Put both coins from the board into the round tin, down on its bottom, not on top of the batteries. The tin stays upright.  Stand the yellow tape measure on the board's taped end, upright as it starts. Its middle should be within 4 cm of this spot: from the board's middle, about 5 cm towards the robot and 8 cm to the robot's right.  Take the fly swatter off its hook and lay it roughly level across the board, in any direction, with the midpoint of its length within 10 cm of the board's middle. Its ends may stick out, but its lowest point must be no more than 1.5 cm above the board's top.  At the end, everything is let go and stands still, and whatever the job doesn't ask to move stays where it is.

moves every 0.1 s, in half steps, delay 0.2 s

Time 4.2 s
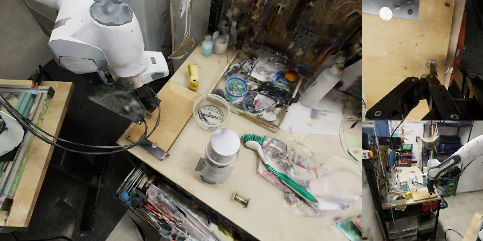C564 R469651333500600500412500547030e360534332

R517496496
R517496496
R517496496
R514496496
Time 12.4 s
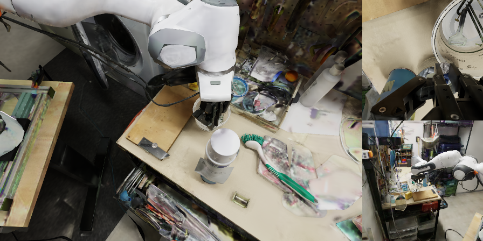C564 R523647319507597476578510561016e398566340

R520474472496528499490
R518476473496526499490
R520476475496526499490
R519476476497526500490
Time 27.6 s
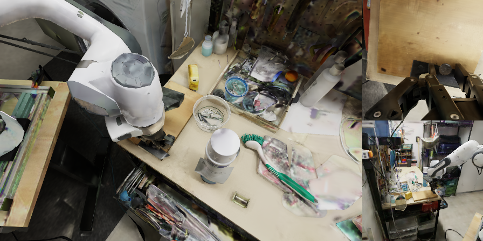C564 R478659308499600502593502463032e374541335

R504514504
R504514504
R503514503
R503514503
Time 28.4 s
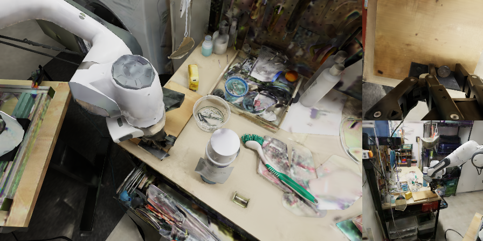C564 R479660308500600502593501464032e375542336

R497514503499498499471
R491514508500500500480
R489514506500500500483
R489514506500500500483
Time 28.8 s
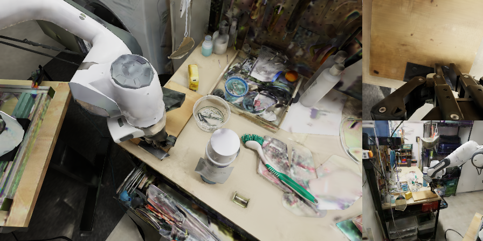C564 R480660308502600502593499464016e375542336

R489514506500500500483
R489514506
R489514506
R489514506
R489514506
R489514506
R489514506
R489514506
R489514506
R489514506
R489514506
R489514506
R489514506
R491500508
R493486507
R515460513494500500490
R539434519489500498490
R564420522484500497490
R578416521479502497490
R582424517476504497490
R588438506471504496490
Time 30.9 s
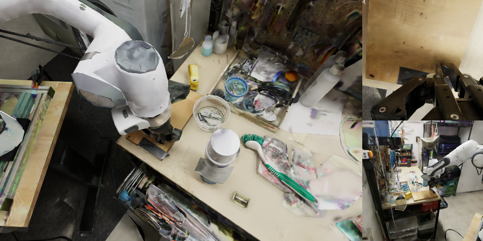C564 R487652312505600498594495466016e375542337

R595448499469504496490
R595454493466504496490
R600460487464506495490
R604462483463506494490
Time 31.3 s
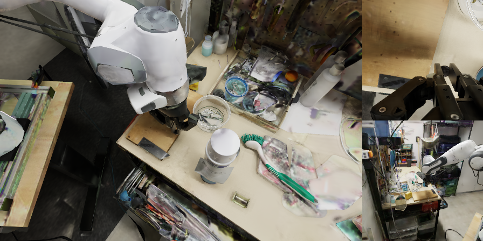C564 R499646314509599488594488467016e380546340

R597464479464506495490
R597470469464506495490
R601476462466506493490
R580476464471506496490
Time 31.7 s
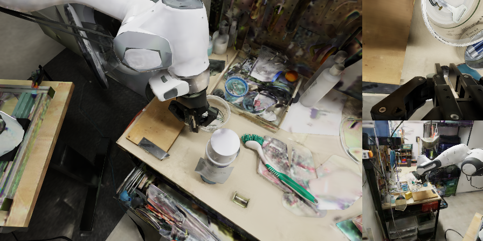C564 R512644314512596475593481468016e387554344

R578486457474506496490
R579490450477506496490
R578494446480506495490
R572500446481506497490
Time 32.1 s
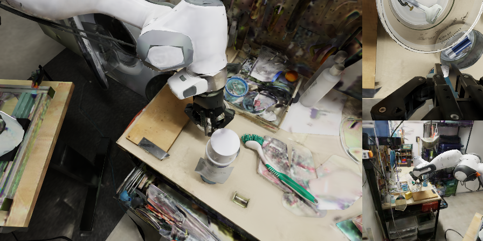C564 R522646310514593467592476470016e395563345

R556504459484506497490
R542506471489504498490
R532506483491504498490
R523504489494504497490
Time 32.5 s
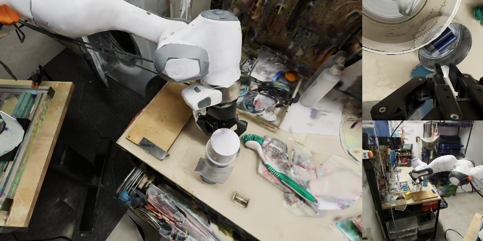C564 R529651303514591461592474470016e401572343

R519500490496504496490
R518498492
R518494495
R518486498500502494490
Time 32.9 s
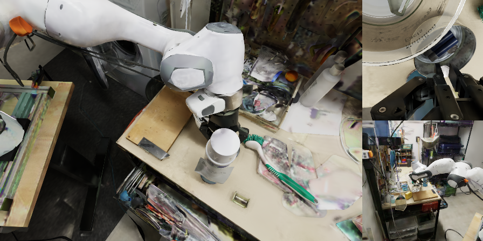C564 R530656301512591460592474470016e404576343

R520484499498502493490
R521486497498502493490
R521488497498502493490
R521490497498502493490
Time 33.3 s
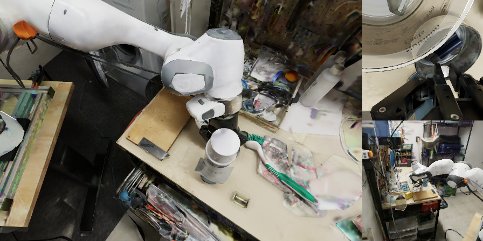C564 R530658300512591460592475470016e404577342

R521486500498502493490
R520482502500502494490
R520482505
R519482506
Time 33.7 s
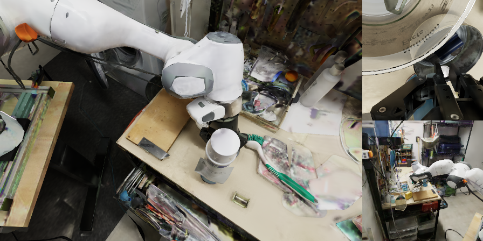C564 R531659299512591459592474470016e405578342

R516482506
R516482506
R513482504
R509484502
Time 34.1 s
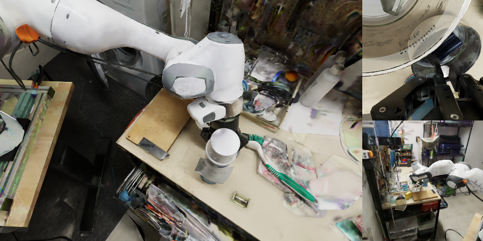C564 R532658299513591460592473470016e405579341

R503490500
R499494499
R496498499
R496500499
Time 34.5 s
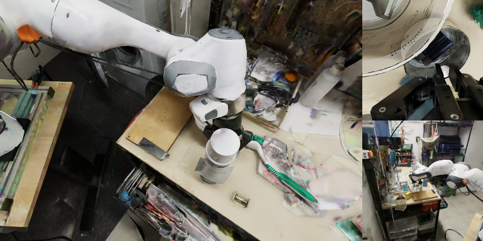C564 R533656300515590460591472470016e405579341

R496502499
hold
hold
hold
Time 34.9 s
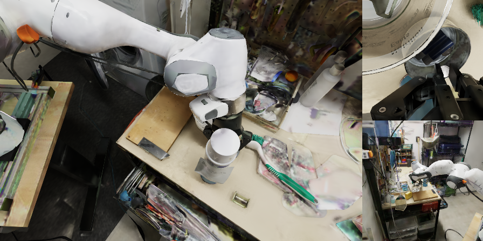C564 R533657300514590460591472469016e405579341

hold
hold
R499498499499500499514
R499498499499500499506
R499498499499500499506
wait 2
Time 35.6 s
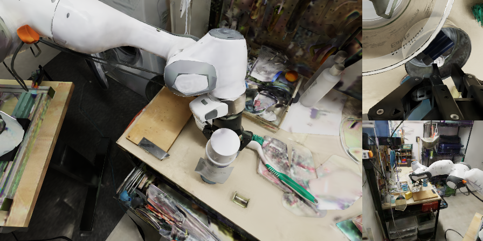C564 R533657300514590460591472469022e405579341

hold
hold
hold
hold
hold
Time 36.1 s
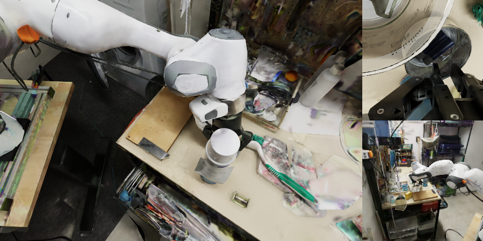C564 R533657299514590459591472469022e405579341

R497496500
R497496500
R497496500
R497496500
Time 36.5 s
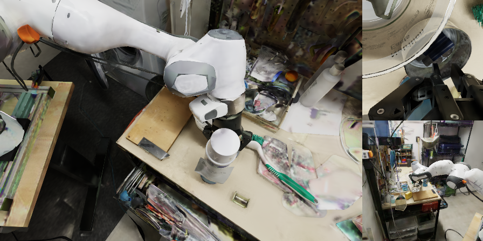C564 R533657299515590459591471470022e405579341

hold
hold
hold
hold
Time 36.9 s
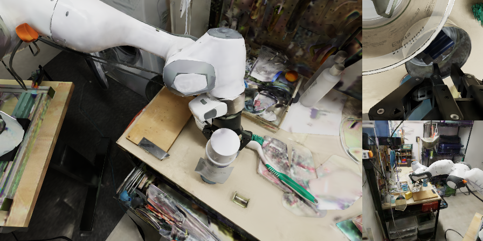C564 R533656299515590459591471469022e405578342

hold
R500494503
R500486506
R496466513
R493446520
R485432535504498504500
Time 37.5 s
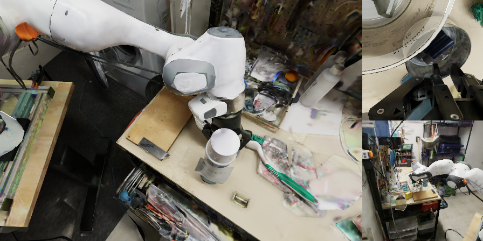C564 R533655300515590459591471470022e404577342

R474426547507496507500
R465432563516490509507
R460442574523484513507
R460462572525482514505
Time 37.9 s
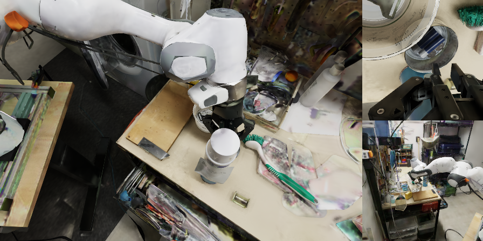C564 R532645305516590460591471471025e402573343

R459472582532480515507
R458478589536476514507
R462484581533478514500
R459486584538476515508
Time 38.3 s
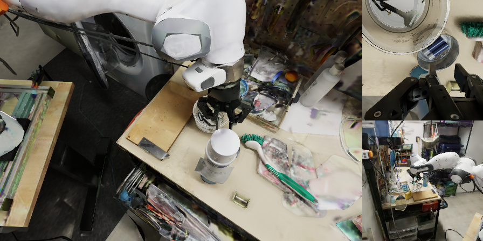C564 R528639316515595471594478476036e398566343

R458486589540474515508
R467490573535478512505
R465492576537476512508
R464496583540474515508
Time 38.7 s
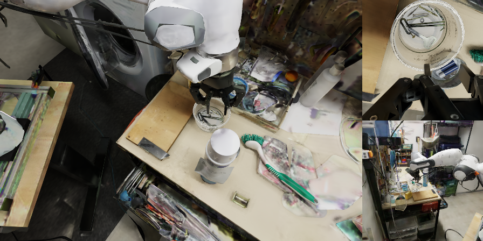C564 R523636327512598486598486483044e395562342

R468498568535478512506
R470498572535478512508
R468498581536476511508
R473498567532480510505
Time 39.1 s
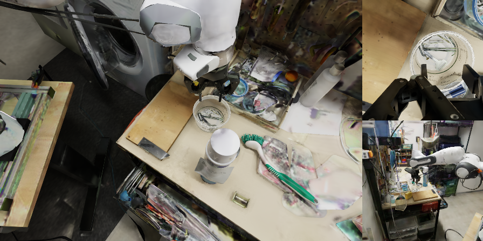C564 R519636337508600501599492492055e394560341

R473502572529482510500
R470506578527484508500
R475504567523486507500
R476510569522488506500
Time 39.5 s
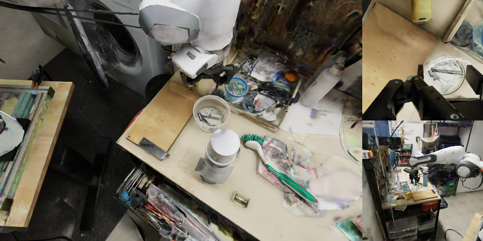C564 R516637348503599513600497499061e393559340

R477512565519490506500
R478512564517492505500
R484508548513494504500
R488506543511496502500
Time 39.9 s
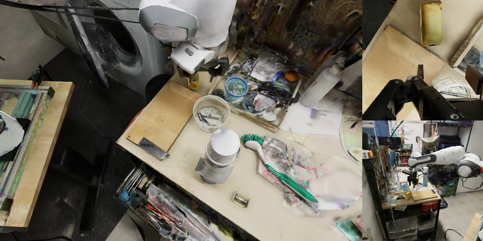C564 R513640357500598519600499504061e393559341

R492504539511496499500
R494504537511496499500
R495504533511498499500
R497502530511498499500
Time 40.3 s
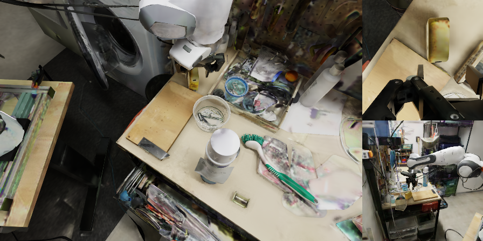C564 R511642362498598520600501506061e392558342

R497502527511498499500
R499500526511498499500
R499500526508498500500
R500500524508498500500
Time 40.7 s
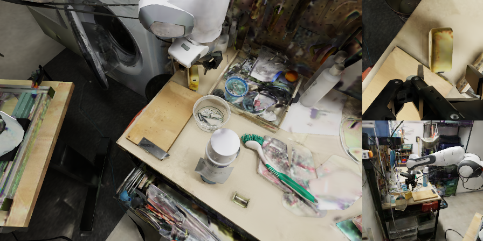C564 R509643366498598522600501507061e392558343

R502498518508498500500
R504496514508500500500
R506496508510500498500
R506496508508500500500
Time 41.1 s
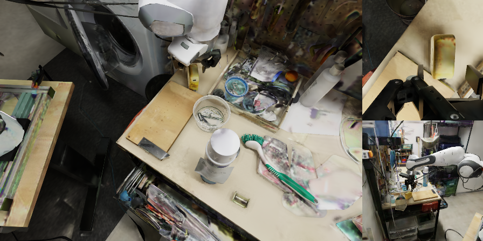C564 R509644368497597522600501508061e392558343

R506496508508500500500
R505494507507500498500
R506496505507500498500
R504496501
R504498498
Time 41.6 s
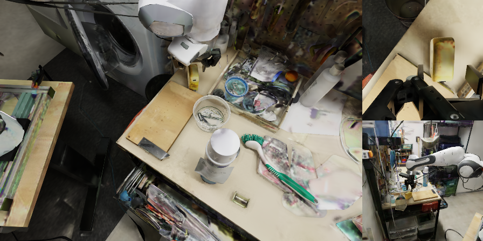C564 R509643369498597524600501507061e392558343

hold
hold
hold
hold
